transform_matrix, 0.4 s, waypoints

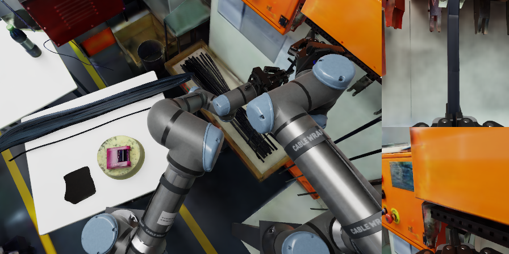R 616 -299 515, 98 -17 -10, -17 -99 0, 0. L 629 -309 312, 50 -86 8, -86 -51 0, 6. Camera 78 6 1071, 36 6 -93, 8 -100 -4
right matrix: 0.101 -0.171 0.980 0.616 -0.021 -0.985 -0.169 -0.299 0.995 -0.004 -0.103 0.515; gripper: 0.000
left matrix: -0.044 -0.863 0.503 0.629 0.072 -0.505 -0.860 -0.309 0.996 -0.002 0.084 0.312; gripper: 0.006

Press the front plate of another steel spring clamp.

left matrix: -0.044 -0.863 0.503 0.622 0.072 -0.505 -0.860 -0.301 0.996 -0.002 0.084 0.275; gripper: 0.000
